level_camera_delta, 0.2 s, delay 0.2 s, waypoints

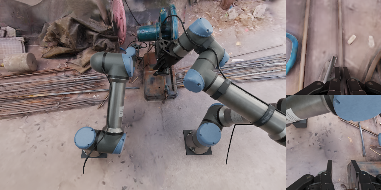R 68 670 479, -50 87 -1, -2 0 100, 31. L -53 1178 979, 10 86 50, 98 0 -20, 8. Camera 1200, 0 89 46, 100 -1 0

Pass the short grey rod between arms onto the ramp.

R500500500500500500501 L500497497500500500492
